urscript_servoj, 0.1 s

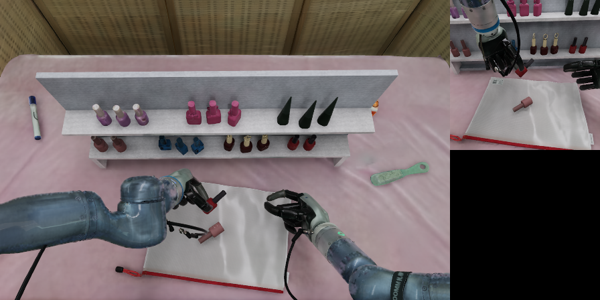R joints 59 -69 4 -112 -7 40 43, 384 -120 120, 52 85 7, 60 -30 -74, 25, tips -28 94 114, -47 121 133, -43 80 86, -55 81 70, -70 83 57. L joints -96 -76 -18 -84 -85 47 58, 373 13 127, -23 -78 -58, 67 30 -68, 25, tips 5 95 116, 22 121 139, 25 80 89, 38 82 73, 54 83 61. Camera 222 -27 857, 36 1 -93, 2 -100 0
servoj([1.0352, -1.2111, 0.0636, -1.9602, -0.1220, 0.7042, 0.7472]) # right
rq_move(191) # right
set_thumb([-0.028, 0.094, 0.114]) # right
set_index([-0.047, 0.121, 0.133]) # right
set_middle([-0.043, 0.080, 0.086]) # right
set_ring([-0.055, 0.081, 0.070]) # right
set_little([-0.070, 0.083, 0.057]) # right
servoj([-1.6729, -1.3231, -0.3085, -1.4699, -1.4779, 0.8189, 1.0075]) # left
rq_move(191) # left
set_thumb([0.005, 0.095, 0.116]) # left
set_index([0.022, 0.121, 0.139]) # left
set_middle([0.025, 0.080, 0.089]) # left
set_ring([0.038, 0.082, 0.073]) # left
set_little([0.054, 0.083, 0.061]) # left

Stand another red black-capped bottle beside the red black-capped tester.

servoj([1.1037, -1.2290, 0.1030, -1.9603, 0.0874, 0.6406, 0.8306]) # right
rq_move(197) # right
rq_move(255) # left
set_thumb([0.005, 0.094, 0.116]) # left
